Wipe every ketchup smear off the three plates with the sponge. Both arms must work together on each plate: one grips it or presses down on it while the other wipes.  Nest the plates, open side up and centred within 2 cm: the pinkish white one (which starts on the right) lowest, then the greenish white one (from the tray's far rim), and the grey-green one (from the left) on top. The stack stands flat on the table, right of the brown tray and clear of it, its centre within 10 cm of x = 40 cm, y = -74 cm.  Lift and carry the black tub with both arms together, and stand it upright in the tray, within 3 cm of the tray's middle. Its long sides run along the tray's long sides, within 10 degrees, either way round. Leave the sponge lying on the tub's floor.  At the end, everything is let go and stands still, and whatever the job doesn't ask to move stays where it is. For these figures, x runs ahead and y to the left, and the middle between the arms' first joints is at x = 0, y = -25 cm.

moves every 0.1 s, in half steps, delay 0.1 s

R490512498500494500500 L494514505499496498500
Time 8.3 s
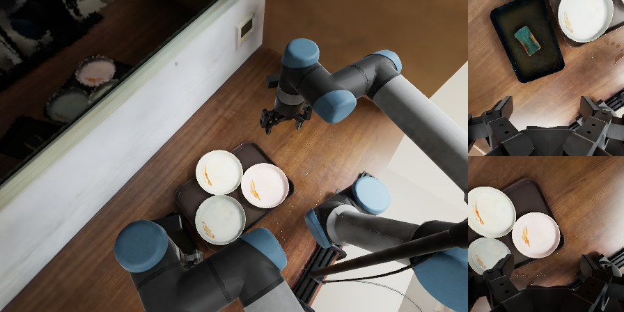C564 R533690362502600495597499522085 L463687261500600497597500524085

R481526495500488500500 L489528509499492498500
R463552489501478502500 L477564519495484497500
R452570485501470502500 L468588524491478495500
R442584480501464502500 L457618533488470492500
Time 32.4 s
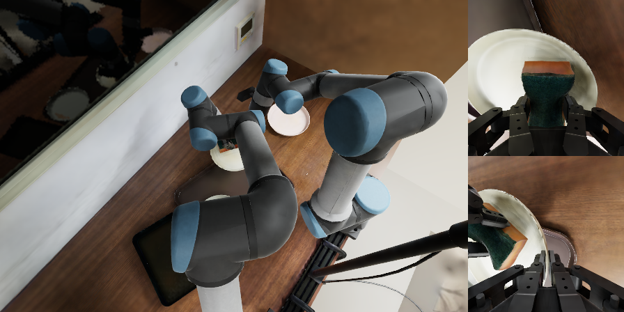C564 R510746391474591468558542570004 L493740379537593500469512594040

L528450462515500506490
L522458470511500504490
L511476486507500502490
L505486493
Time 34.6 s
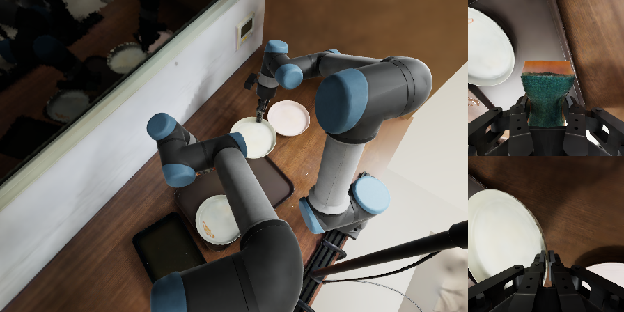C564 R523745411489592462523540589004 L470728347535594508469503595040

R551506572500456500496 L422490427
R551506572502456499496 L439492441
R551504572502456499496 L464498465
R552504571502456499496 L477500478
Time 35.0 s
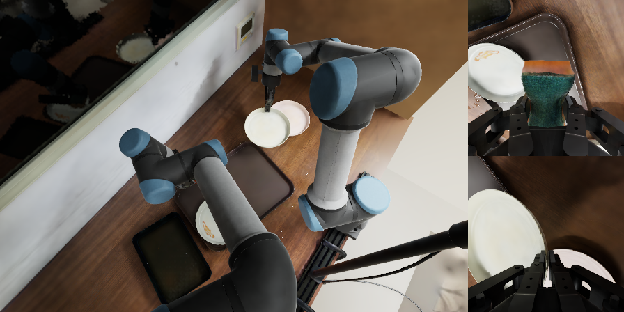C564 R532745424500592462497538592004 L458727336535593508469503595040

R551504572500456500496 L490502490
R551506572500456500496 L495500494
R548514569499458498496 L496500495
R549520566499460498496 L497502497
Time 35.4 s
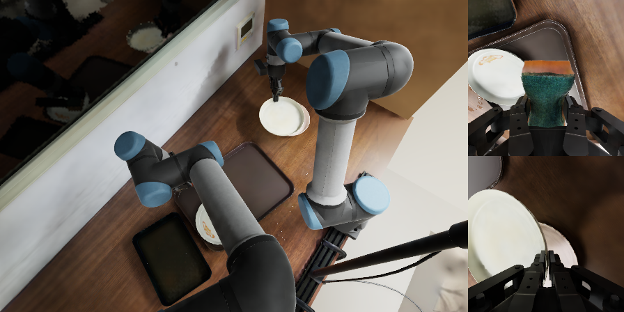C564 R541745438511593464472537588004 L458726335535593508469503595040

R535544546499472498496 L497502497
R521562526500484500496 L497502497
R508562506
R506548501
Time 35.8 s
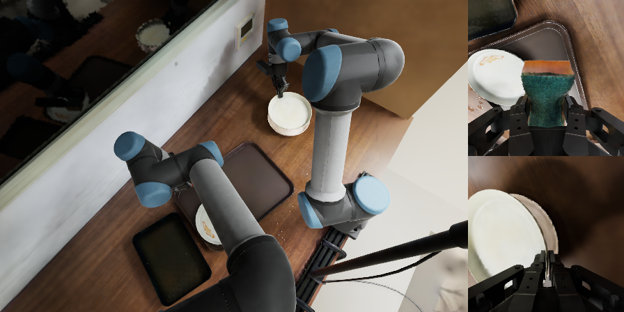C564 R545754444516593467461537584004 L457726335535594508469503595040

R505538496
R503536495
R503524495
R503514495
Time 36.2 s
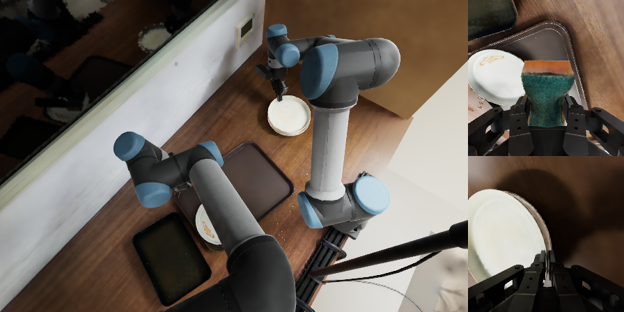C564 R545758445516593467461536584004 L457727335535594508469503595040

R503508495
R503508495
R502506496
R500504497
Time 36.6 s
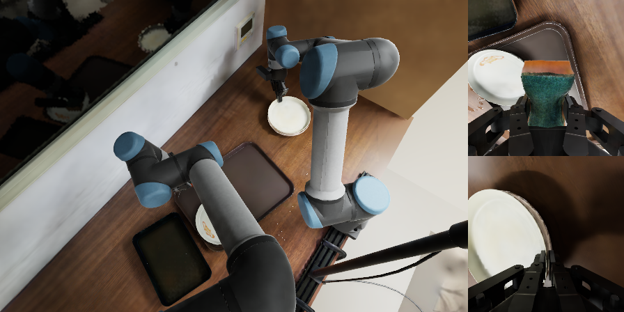C564 R545759444516593466461537584004 L457727335535594508469503595040

hold
hold
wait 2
R500500500500500500518
R500500500500500500518
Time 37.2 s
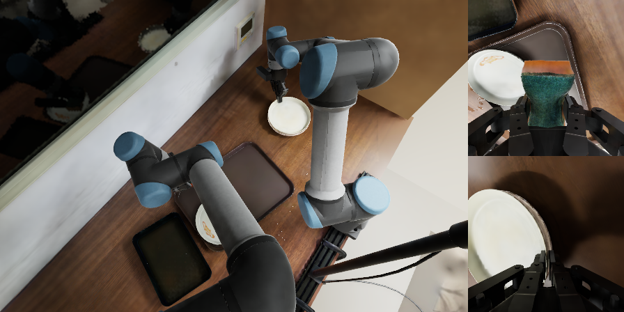C564 R545759444516593466461537584004 L457727335535594508469503595040

R500500500500500500518
R500500500500500500507
R496480508
R494460515
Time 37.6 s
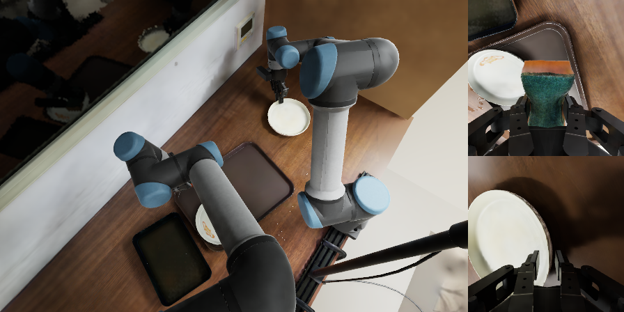C564 R545759444516593466461538584022 L457727335535594508469503595040

R485430510500502500500
R477416498500506500500
R458422449500514500500
R445440410501520502500
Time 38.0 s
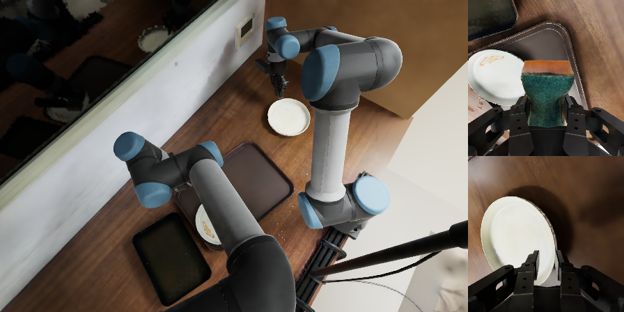C564 R542747443515592464464539585022 L457727335535594508469503595040

R433468377501524502500
R432486372501522502500
R430498366500522500500
R431498365500522500500
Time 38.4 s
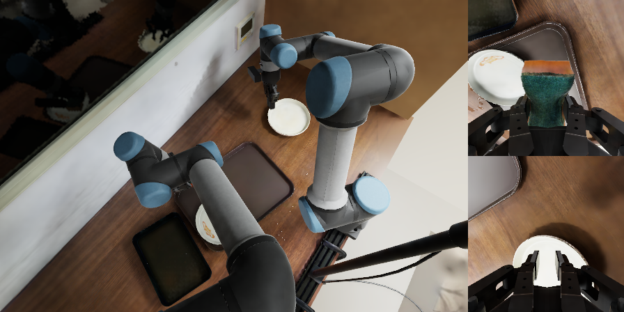C564 R530744419510592462476540589022 L457727335535594508469503595040

R431498365500522500500
R433498364501522502500
R431498365501522502500
R433498364501522502500
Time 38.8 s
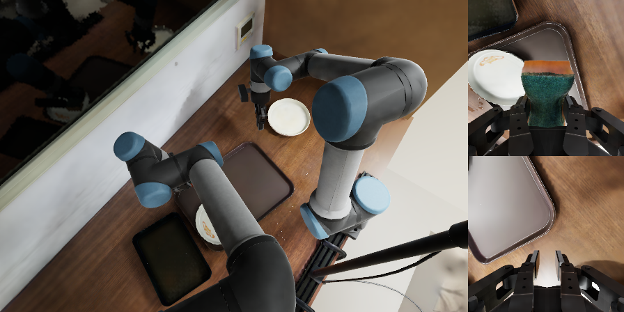C564 R519745394504592460489540591022 L457727335535594508469503595040

R431498365500522500500
R433498364500522500500
R431498365500522500500
R433500364501522502500
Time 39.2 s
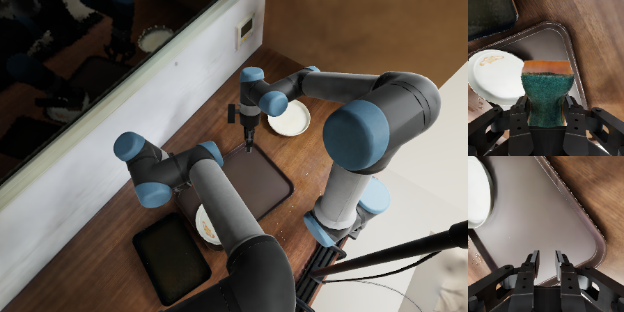C564 R507746369499591459503541591022 L457727335535594508469503595040

R432500362501522502500
R432500362498522501500
R440518376498522501500
R449540390498522501500
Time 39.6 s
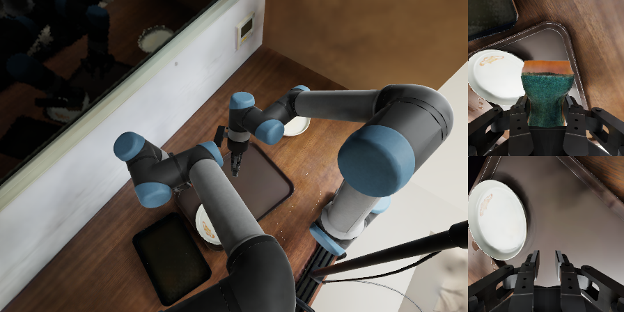C564 R495747345493591459515542590022 L457727335535594508469503595040

R469552427501518502500
R481548454500512500500
R493526485
R497510493
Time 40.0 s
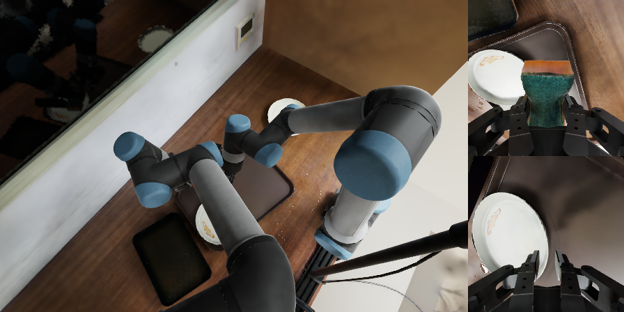C564 R491756335490591460523541588022 L457727335535594508469503595040

hold
hold
R497498500
R497498500
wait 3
R498510494
R497522490
R499532486
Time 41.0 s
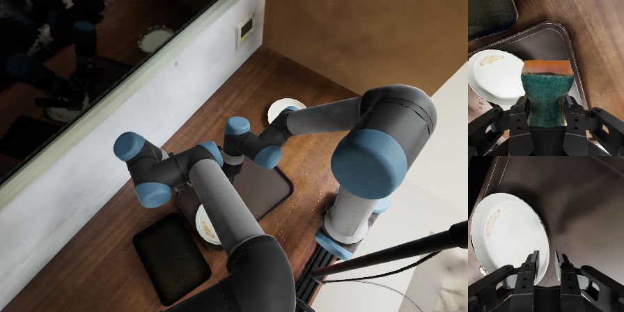C564 R491757334489591460523541588022 L457727335535594508469503595040

R499534486
R500534484
R499532486
R500522490500500500492
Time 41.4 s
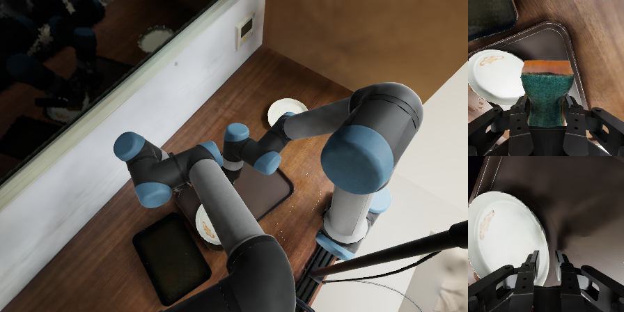C564 R490763332489591460523541588022 L457727335535594508469503595039

R501512494500500500492
R503504497499500498486
R503504497499500498493
R502500499499500498487
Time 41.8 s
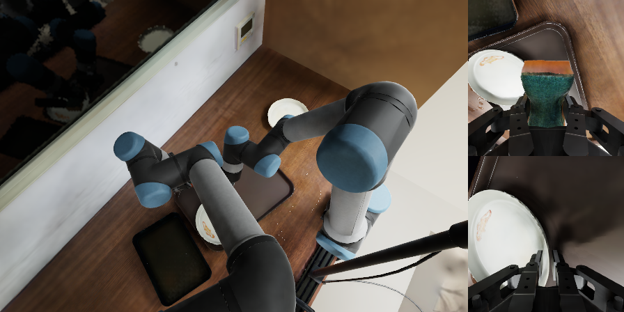C564 R490764331489591460523541588007 L457727335535594508469503595039

R500498500500500500493
R500494500500500500493
R500490500
R502472509
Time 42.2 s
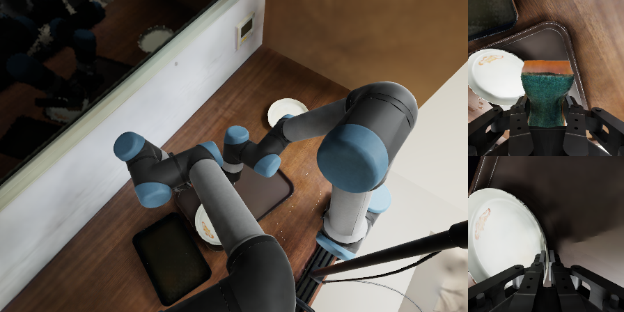C564 R490763331489591460523541588004 L457727335535594508469503595039

R504456517
R505436535
R507428546
R510438579 L509500511500496500490
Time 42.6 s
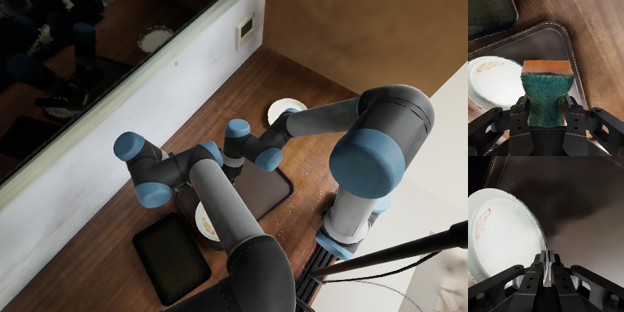C564 R491754335490591460523542588004 L457727335535594508469503595039

R515454604 L519502520499494498490
R519474631 L543504543499486498490
R521482640 L558504559500482500490
R525490648 L581504581500474500490
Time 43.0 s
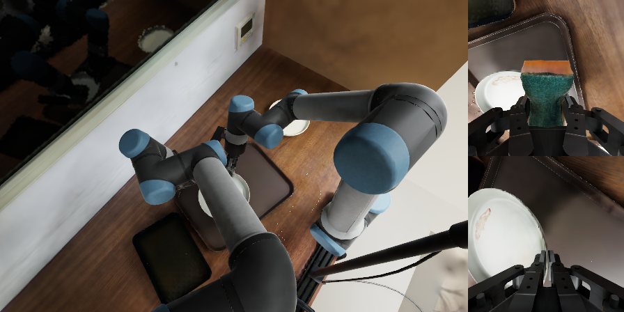C564 R494748356489591460523541588004 L463727341534593510462504592039

R525492648 L591504593500472500490
R525492642 L602506600502470499490
R523492639 L600506601502470499490
R521494614 L600506597502470499490
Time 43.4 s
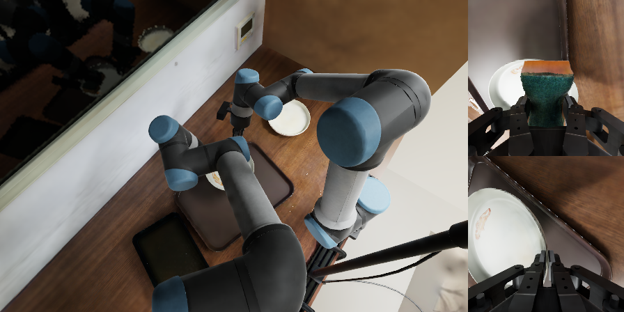C564 R499746382489591460523541588004 L479728357532593516446504584039

R517496594 L597506597499470498490
R511498555 L579514578500476500490
R506498536 L562524563500482500490
R504500515 L535540536500492500490
